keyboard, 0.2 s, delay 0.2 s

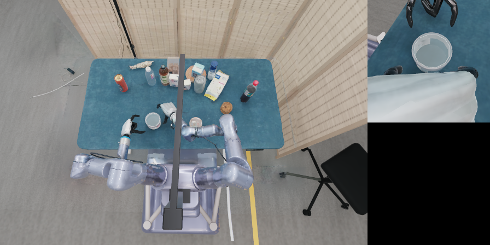R -141 1119 417, -61 75 -24, -38 -1 93, 102, tips -16 72 136, -21 161 137, -27 79 86, -39 82 70, -56 79 65. L -274 1151 369, 85 40 35, -37 -3 93, 101, tips 14 73 135, 26 162 137, 30 80 88, 41 82 68, 57 79 64. Camera 1213, 0 95 31, 100 0 0

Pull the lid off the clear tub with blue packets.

R> a5 f1 L> d3 f4 w2 l1
